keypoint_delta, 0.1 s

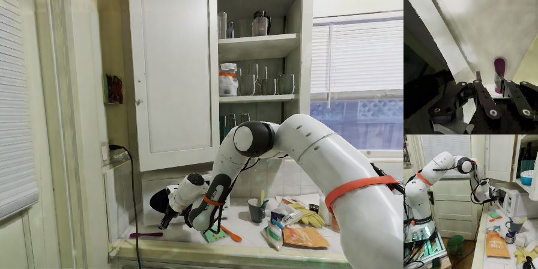R -203 513 862, -52 77 37, -20 32 -93, 31. Camera 563, 0 9 100, 100 2 0

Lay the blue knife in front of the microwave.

R537461489539513512540522505
